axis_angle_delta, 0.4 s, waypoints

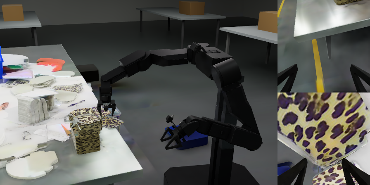R 691 -178 20, 0 1 -100, 100 -6 0, 65. L 427 266 52, 82 7 -56, 0 -99 -12, 99. Base. Camera 748 1567 803, -14 -93 -34, -99 15 0

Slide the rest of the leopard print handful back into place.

right position: 0.1 -0.8 0.1; rotation: 0.60 0.15 0.79 1.0; gripper: 6.5
left position: 0.0 0.0 -0.1; rotation: 0.03 1.00 -0.09 0.3
base: 0.0 -0.1 0.0
